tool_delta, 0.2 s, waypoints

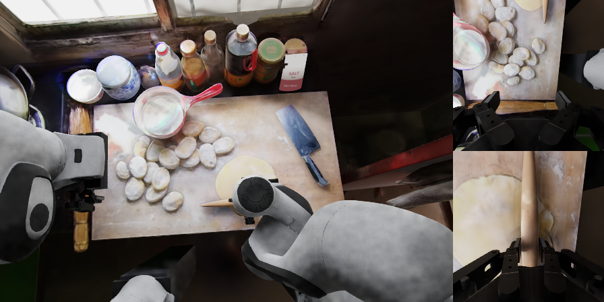R 60 862 34, 2 100 0, 8 0 -100, 26. L -273 588 75, 3 100 -1, 10 -1 -100, 85. Camera 908, 0 98 22, 100 0 0

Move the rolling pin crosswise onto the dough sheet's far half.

R501498493500500501474
